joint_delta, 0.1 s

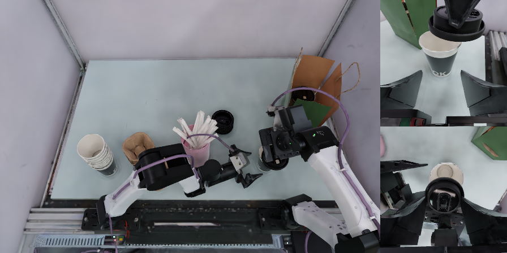R joints 16 55 53 -62 1 3, 187 -254 167, 43 9 -90, 22 -97 1, 70. L joints -69 133 52 82 -1 0, 189 -202 66, 36 -93 2, -93 -36 0, 83. Camera -171 7 957, 50 3 -86, 1 -100 -3

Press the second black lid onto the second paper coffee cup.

R500500500500500500497 L506519506534507501501
